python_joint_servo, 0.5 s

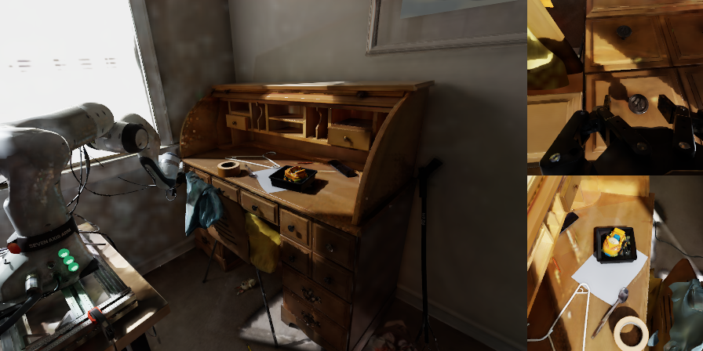R joints 30 84 5 -53 -93 152 119, 723 428 235, 74 -3 -67, 11 99 7, 64. Camera -43 -804 847, 69 62 -38, 65 -76 -6
arm.servo_j([0.525, 1.464, 0.095, -0.926, -1.618, 2.653, 2.069])
arm.gripper.move(0.064)

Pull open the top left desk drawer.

arm.servo_j([0.501, 1.579, 0.131, -0.753, -1.572, 2.673, 1.952])
